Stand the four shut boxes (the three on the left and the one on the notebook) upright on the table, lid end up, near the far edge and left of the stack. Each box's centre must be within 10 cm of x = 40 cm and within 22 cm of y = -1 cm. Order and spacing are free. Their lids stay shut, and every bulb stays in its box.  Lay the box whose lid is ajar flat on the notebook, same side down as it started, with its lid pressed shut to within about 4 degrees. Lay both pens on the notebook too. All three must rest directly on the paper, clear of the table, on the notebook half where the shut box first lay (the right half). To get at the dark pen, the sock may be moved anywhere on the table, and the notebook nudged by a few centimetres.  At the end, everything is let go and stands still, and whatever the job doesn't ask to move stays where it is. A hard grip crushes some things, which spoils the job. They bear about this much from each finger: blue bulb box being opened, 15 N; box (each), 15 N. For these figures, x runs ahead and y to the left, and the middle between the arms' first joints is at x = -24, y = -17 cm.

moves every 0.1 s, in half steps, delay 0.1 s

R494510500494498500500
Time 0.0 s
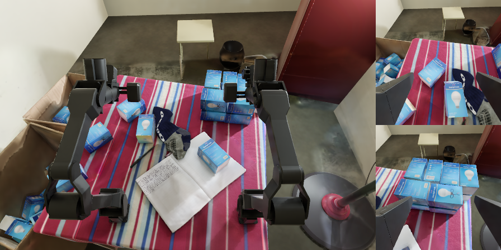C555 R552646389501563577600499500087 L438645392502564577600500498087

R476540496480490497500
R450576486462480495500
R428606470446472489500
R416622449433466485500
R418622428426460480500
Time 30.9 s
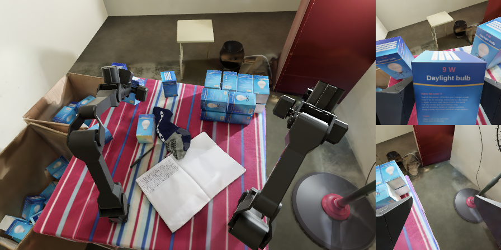C555 R593642355547564561580500440086 L436682434516555582595515472065

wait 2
L499502502503500499500
L500500513507498498500
L499504525510498495500
L499506538513496494500
L498506546518496492500
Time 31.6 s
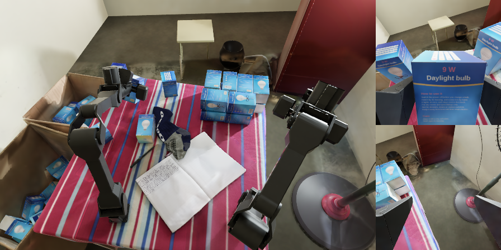C555 R593642355547564561580500440086 L436682437516550585595515473065

L499506551521496488500
L501508551524496487500
L499506551526496488500
L502508547526498486500
L502510541526498486500
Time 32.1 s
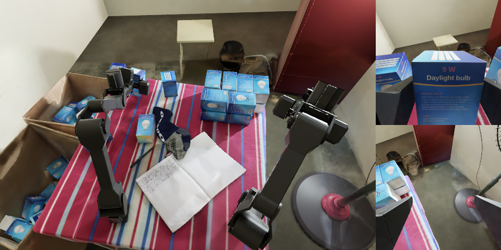C555 R593642355547564561580500440086 L436684451517529594597509479065

L504508536526500486500
L501508528526500486500
L503510520526500486500
L501510515524500487500
L503508510520502490500
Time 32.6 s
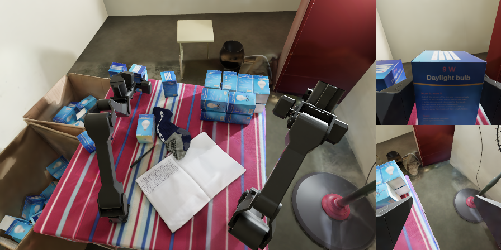C555 R593642355547564561580500440086 L437687458519505598598502481065

L502506505515502493500
L504506501511502493500
L500504500506502496500
hold
hold
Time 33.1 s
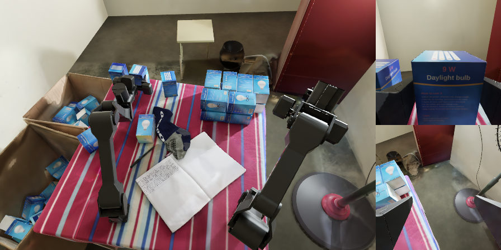C555 R593642355547564561580500440086 L437688458520496598598499480065

hold
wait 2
L502512501
L500524500
L500530500
L500520500
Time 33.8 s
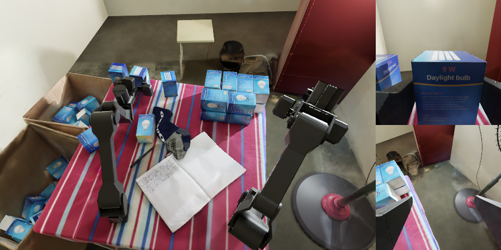C555 R593642355547564561580500440086 L437691458520496598598499480065

L498508499500498500516
L500504500500500500516
L496504499500500500508
hold
hold
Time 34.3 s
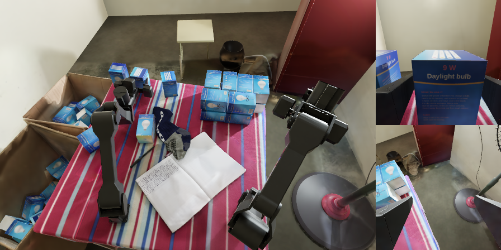C555 R593642355547564561580500440086 L437693458520495598598499480080

hold
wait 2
L495480477500500500507
L492464452500500500507
L484444433495498496500
L478434426490496492500
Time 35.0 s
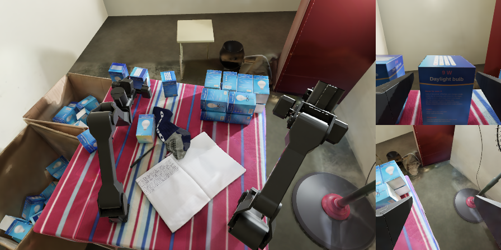C555 R593642355547564561580500440086 L435686450520496598598498480087

L475434434483492483500
L473438444479490475500
L475442451476488472500
L475442453475486474500
L475442451477486475500
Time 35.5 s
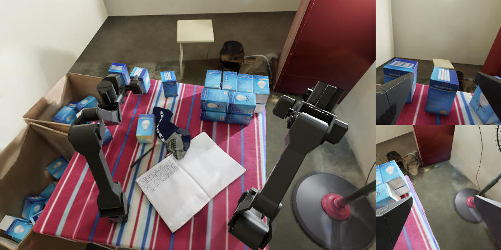C555 R593642355547563561580500440086 L429669436511511599597477491086

L473448450477486475500
L473444452478484473500
L473442450478484473500
L473440450480482474500
L473440450479482475500
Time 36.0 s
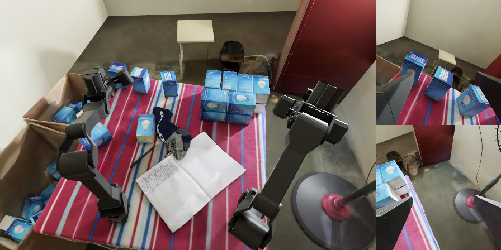C555 R593642355547563561580500440086 L422655424502528596589456511086

L478446456482482479500
L482452462484484479500
L487474478491492488500
L496490494
hold
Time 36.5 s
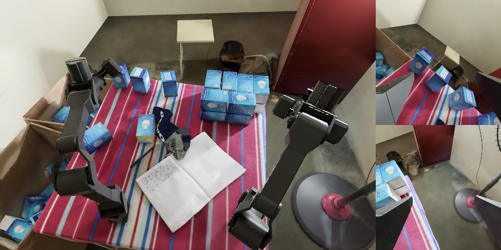C555 R593642355547563561580500440086 L418646417497539592581447525086

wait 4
L496506499499498497500
L489520496491494490500
L476540491482486479500
L463554485474480467500
L458568476469474457500
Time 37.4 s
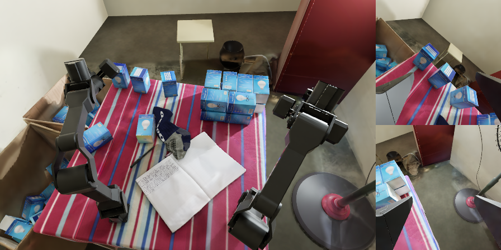C555 R593642355547564561580500440086 L415651415495547588574442535086

L453576466465468449500
L450584456461460443500
L452584444456454440500
L455582435455448437500
L461576426455444437500
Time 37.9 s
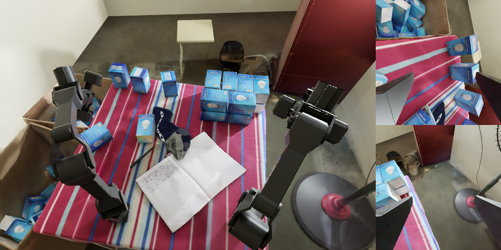C555 R593642355547564561580500440086 L402671404497575566525437573086

L468566425454440439500
L475556423455440441500
L484544426458442447500
L489536430462444452500
L496524439466450458500
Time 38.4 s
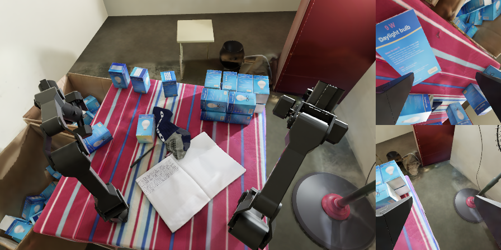C555 R593642355547564561580500440086 L395686385514593535458473587086

L499516451472458466500
L500510464479470475500
L500506481488482485500
L501500492496492494500
hold
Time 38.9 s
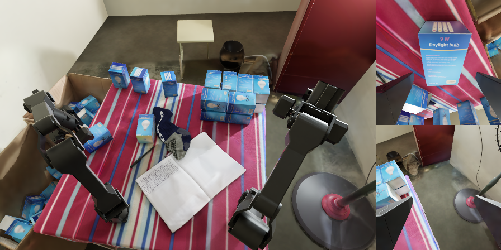C555 R593642355547563561580500440086 L395690375527594523432501573086

hold
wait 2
L500512500
L500524500
L500532500
L500532500
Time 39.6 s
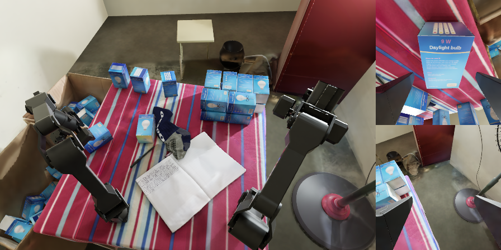C555 R593642355547563561580500440086 L395693375526594523432501573086

L500530500
L499518502
L500520500501502498490
L501526503501502498490
L500530500
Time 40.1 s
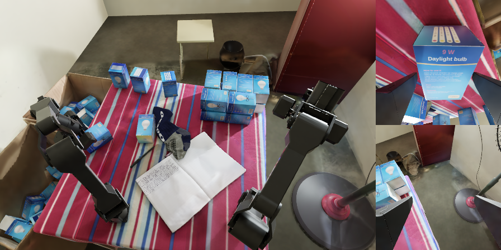C555 R593642355547564561580500440086 L395699375527593523432502573074

L500530500
L499530502
L500520500
L499506502500500500488
L502502501500500500488
